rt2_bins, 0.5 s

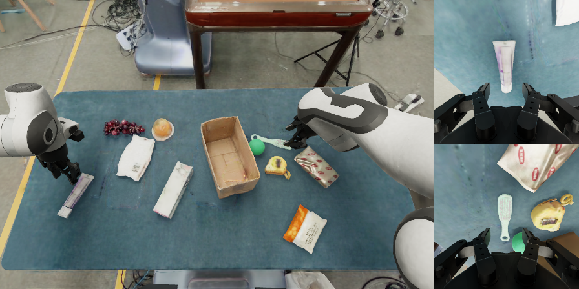R 612 -258 88, 10 41 -91, -97 23 0, 56. L 432 493 121, -40 14 -90, -33 -94 0, 56. Camera 230 -15 859, 41 2 -91, 2 -100 -1

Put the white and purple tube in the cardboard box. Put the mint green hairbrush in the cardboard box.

0 130 130 99 130 128 126 86 128 128 98 127 128 131 61
